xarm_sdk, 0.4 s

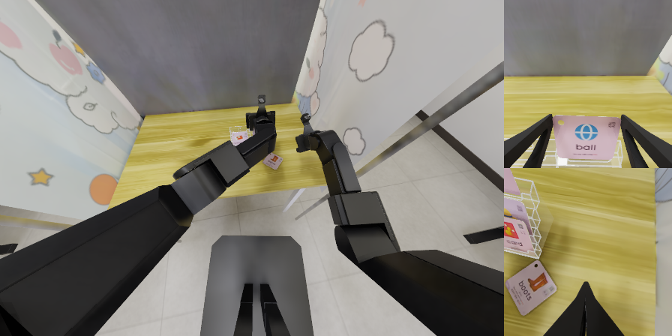R 643 -180 99, 61 20 -77, 33 -94 1, 0. L 754 0 158, 94 11 -33, 11 -99 0, 78. Base. Camera 217 23 596, 50 1 -86, 1 -100 -1
right.set_servo_cartesian([642.8, -179.9, 99.4, 179.1, -39.9, 20.0])
right.set_gripper_position(0)
left.set_servo_cartesian([754.2, -0.3, 157.8, 179.3, -71.0, 7.2])
left.set_gripper_position(660)
base.move(0.0, 0.0, 0.0)

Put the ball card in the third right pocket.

left.set_servo_cartesian([741.0, -1.6, 125.6, 179.8, -68.0, 6.7])
left.set_gripper_position(637)
base.move(0.0, 0.1, 0.0)
